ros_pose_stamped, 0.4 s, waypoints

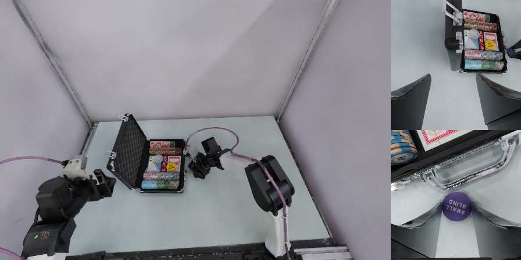R 395 -49 18, 26 59 -77, 92 -40 0, 47. L 246 291 241, 90 -13 -41, -5 -98 21, 70. Camera -79 -14 869, 66 -3 -75, -5 -100 0
right_pose: {position: {x: 0.3946, y: -0.0491, z: 0.0185}, orientation: {x: -0.787, y: -0.513, z: -0.285, w: 0.188}}
right_gripper: {position: 0.0470}
left_pose: {position: {x: 0.2465, y: 0.2905, z: 0.2413}, orientation: {x: 0.839, y: 0.037, z: 0.533, w: 0.101}}
left_gripper: {position: 0.0695}

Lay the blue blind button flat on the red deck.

right_pose: {position: {x: 0.3981, y: -0.0431, z: 0.0570}, orientation: {x: -0.807, y: -0.485, z: -0.286, w: 0.178}}
right_gripper: {position: 0.0359}
left_pose: {position: {x: 0.2463, y: 0.2905, z: 0.2410}, orientation: {x: 0.839, y: 0.037, z: 0.533, w: 0.101}}
left_gripper: {position: 0.0704}
